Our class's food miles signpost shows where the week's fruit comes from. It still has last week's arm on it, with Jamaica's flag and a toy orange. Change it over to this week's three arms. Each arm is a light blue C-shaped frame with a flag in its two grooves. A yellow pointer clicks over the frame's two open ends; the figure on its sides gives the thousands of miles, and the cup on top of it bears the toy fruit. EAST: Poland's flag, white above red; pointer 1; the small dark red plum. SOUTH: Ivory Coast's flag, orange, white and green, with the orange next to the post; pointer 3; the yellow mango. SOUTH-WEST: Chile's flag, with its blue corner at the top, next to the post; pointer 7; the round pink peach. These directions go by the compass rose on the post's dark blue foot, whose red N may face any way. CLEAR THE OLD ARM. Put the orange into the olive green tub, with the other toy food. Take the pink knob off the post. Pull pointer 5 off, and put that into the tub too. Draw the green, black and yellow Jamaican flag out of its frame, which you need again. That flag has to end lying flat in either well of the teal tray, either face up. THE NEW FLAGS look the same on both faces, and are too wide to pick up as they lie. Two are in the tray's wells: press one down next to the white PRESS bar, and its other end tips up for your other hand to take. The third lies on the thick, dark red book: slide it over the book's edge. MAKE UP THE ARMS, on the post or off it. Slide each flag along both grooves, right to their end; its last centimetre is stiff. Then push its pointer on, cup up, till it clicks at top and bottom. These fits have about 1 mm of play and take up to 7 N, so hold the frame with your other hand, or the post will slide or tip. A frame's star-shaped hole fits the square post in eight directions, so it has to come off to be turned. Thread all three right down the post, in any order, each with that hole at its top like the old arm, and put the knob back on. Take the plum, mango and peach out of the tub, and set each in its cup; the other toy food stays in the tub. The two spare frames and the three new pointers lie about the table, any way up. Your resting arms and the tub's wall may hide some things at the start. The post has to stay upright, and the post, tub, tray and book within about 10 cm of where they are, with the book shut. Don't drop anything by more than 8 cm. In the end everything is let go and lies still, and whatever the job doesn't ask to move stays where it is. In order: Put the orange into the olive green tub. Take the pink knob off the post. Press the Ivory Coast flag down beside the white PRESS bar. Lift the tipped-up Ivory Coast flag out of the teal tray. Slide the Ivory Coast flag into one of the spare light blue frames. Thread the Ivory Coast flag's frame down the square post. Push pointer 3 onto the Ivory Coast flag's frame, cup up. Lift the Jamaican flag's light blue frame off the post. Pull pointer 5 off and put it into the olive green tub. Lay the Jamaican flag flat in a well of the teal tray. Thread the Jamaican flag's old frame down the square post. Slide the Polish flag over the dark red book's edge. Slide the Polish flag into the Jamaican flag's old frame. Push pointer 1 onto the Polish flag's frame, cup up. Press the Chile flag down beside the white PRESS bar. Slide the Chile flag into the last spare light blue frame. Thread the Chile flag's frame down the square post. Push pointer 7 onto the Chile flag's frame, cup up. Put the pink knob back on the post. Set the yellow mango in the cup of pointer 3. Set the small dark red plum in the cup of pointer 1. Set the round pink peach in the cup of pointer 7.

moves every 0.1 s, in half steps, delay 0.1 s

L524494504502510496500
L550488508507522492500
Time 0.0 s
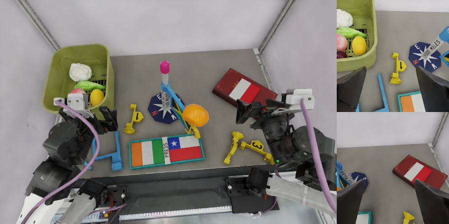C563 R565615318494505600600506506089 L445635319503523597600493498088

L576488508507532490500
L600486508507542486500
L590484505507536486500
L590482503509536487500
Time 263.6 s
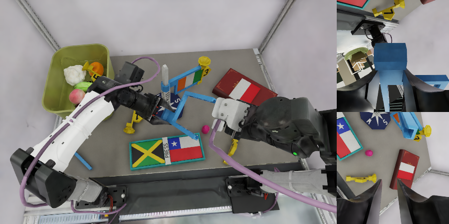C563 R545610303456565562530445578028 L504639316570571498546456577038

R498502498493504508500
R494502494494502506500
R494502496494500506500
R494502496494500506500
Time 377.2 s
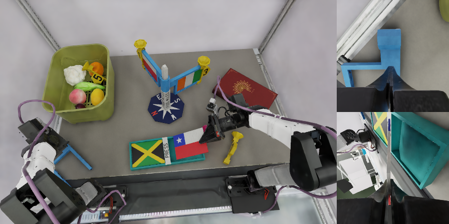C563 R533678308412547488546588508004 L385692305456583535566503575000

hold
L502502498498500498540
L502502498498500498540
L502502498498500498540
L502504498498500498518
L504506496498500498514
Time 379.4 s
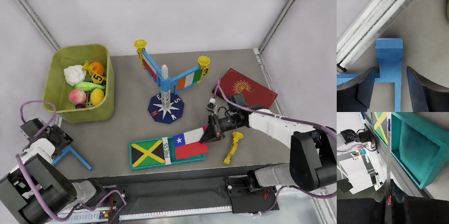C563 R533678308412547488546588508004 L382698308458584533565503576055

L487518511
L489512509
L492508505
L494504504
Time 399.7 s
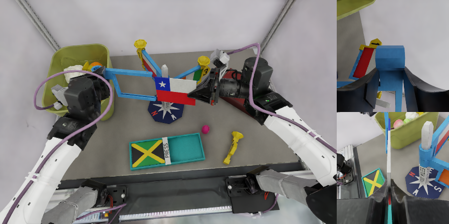C563 R518626333404514523526528592004 L444623350475529592497404529040

R496478500508494505497
R496478502508496505497
R496480502508498505497
R496482502506498502497
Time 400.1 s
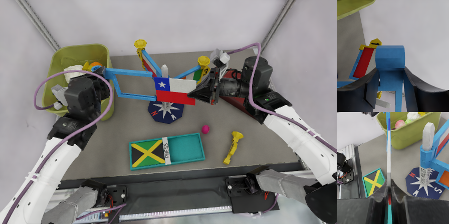C563 R518626332403513522525527593004 L444623350475529592497404529040

R498484502506498502497
R498488502
hold
R498504500
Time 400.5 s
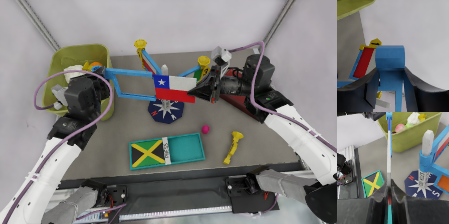C563 R518623333403511521523525594004 L444623350475529592497404529040

R500504500
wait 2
R494504500
R490504499
R486504499
R484504501
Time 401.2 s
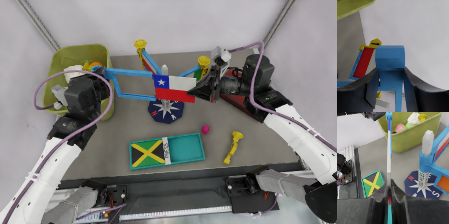C563 R518623333403511521523525594004 L444623350475529592497404529040

R486502501
R490502501
R494500504
R496500504
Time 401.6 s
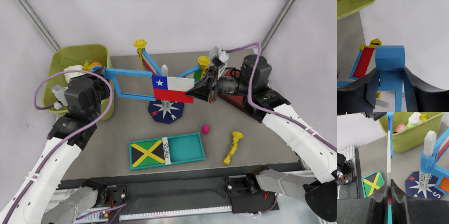C563 R517624333403512520523525594004 L444623350475529592497404529040

R494500504
R494500502
R496500502
hold
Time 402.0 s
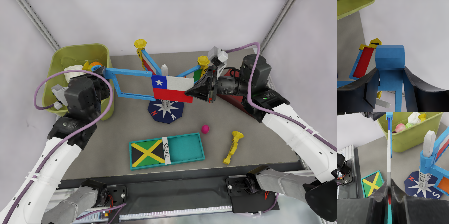C563 R516624333403512521523524594004 L444623350475529592497404529040

hold
hold
hold
R482500505
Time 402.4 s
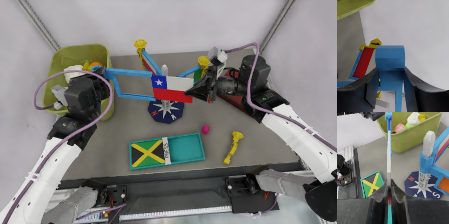C563 R516624333403512522524525594004 L444623350475529592497404529040

R461502507
R445504512500500502497
R443506514 L502500500
R443504514
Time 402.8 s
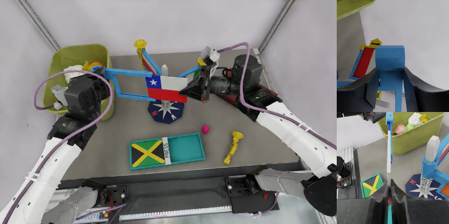C563 R510625334403512521523525594004 L444623350475529592497404529040

R445502514
R443502516
R443502516
R443502516
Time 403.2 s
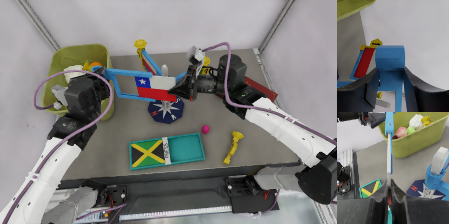C563 R499626336403512521523525594004 L444623350474529592497405530040

R445502514
R445502514
R445504514
R449504512 L510498501502504498490
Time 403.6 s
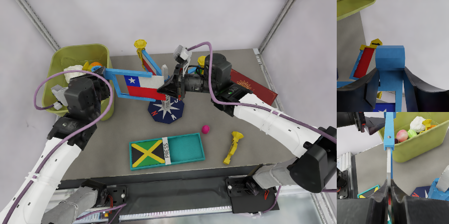C563 R490627338403512521523525594004 L444623350474530592497405530040

R455504509 L518496499502506496490
R464504505500500502497 L526494500504510494490
R470504504 L534492499505514492490
R474504500 L538492499505516492490
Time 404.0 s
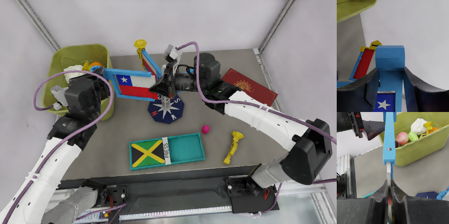C563 R484628339403512521523525594004 L444623350473529592497404529040

R482504499 L536492501505516492490
R492502499 L532492500503516492490
R492502497 L534492501503516492490
R490502497 L534492501503516492490
R490502497 L534492501503516492490
R490502497 L534492501503516492490
R492502499 L528494500502512494490
R494500500 L520496500502510494490
R496500500 L514496501502508496490
R498500500 L510498501502504498490
R500498500 L504500500500502498490
R502498502 L502500500
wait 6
L502500500500502498517
L502500500500502500517
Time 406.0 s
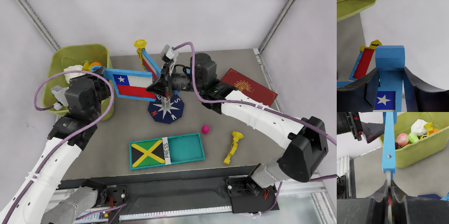C563 R483628339403511521523525594004 L444623350473529592497404529040

L502500500500502500516
R502496500 L486506499498494506500
R502494498 L484508499497492508500
R502494498 L484508499497492508500
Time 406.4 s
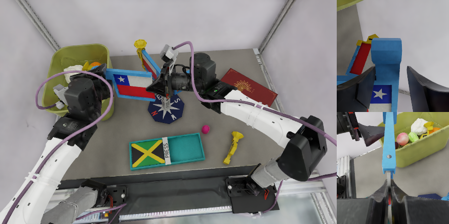C563 R483629340403512521524526594004 L446622350478529593494404528056

R502494498 L484506499497492508500
R502494498 L481512485493490508500
R502494498 L482516473491488509500
R504490498504500502497 L499504456493496510500
R504488498506500502497 L514498447493502510500
R504488500506500502497 L513504457493504508500
R516488503508500503497 L517498465496508506500
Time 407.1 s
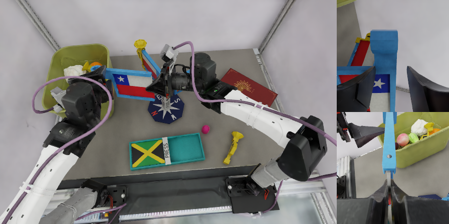C563 R482628340403511521523526594004 L448618344480526594495403526056

R523486508510502505497 L508504477495508508500
R528486506512502505497 L511504481495510508500
R530486506512502505497 L513504481497512508500
R526488500512500505497 L511508487495510508500
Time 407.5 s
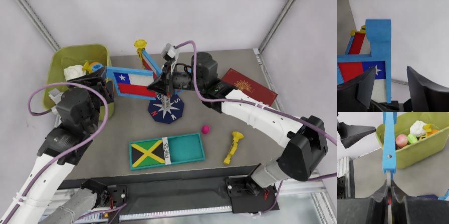C563 R484628341403510522524525594004 L451613340485522596496402521056

R524486496512500505497 L513512491495512510500
R525488494512498505497 L512516495495512510500
R527488494512498505497 L514516495495512508500
R522488496510498503497 L510516497495510508500
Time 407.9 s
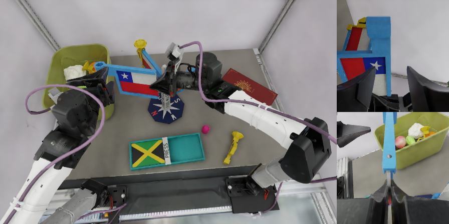C563 R486627341403508522524523594004 L453612338490520597498402520056

R517490489510498503497 L508518499496506506500
R511490483508496503497 L506522502496506506500
R509492481508496503497 L504522504494504506500
R507494483508496503497 L502522504494502506500
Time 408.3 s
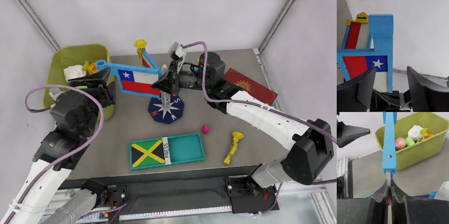C563 R488625341403506522522522595004 L455612337495520598499402520056

R507496486508496501497 L498522504496500506500
R509498489506498500497 L496522506496498506500
R509498491 L494522506496498506500
R509500491 L494520506494498506500
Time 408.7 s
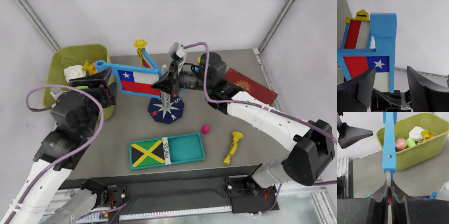C563 R488625341402506521522521595004 L455612337496520598500402520056

R509500491 L494518504496498506500
R507498492 L496514504496498506500
R504496496 L498514504496498504500
L498510504
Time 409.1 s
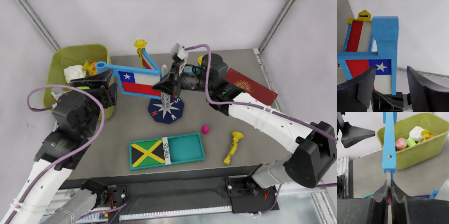C563 R489624339402505521521519596004 L455613338496521598502402521056

L498508502
R500504500 L498504500
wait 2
L496502500
L496502500
hold
L491504507
L487506517500496502500
L484510525
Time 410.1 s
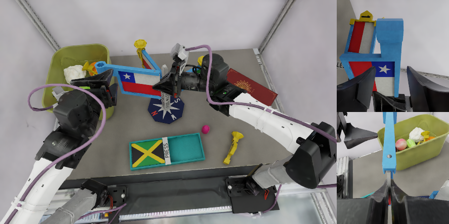C563 R489625339402505520521519596004 L455614338495522597502403522056

L488508529
L493502534
L501492534506502498500
L508486527508504497500
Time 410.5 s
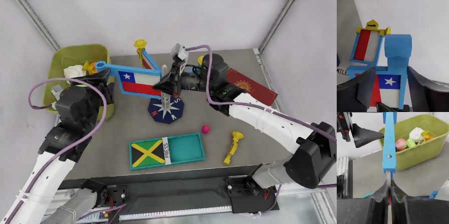C563 R489625339402505520521519596004 L451618343491526596503403526056

L510482523508504497500
L506480521508504497500
R496500496 L506480523508504497500
R496500494 L504480524508504499500
